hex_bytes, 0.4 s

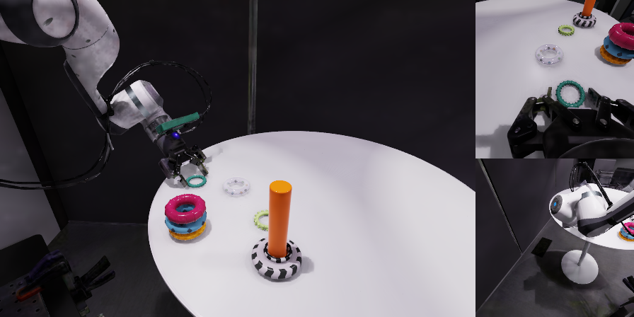R -135 470 721, 58 64 -50, -65 -2 -76, 80. Camera 481, -1 48 88, 100 2 0

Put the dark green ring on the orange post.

7FC8047F97FC7FE80718B
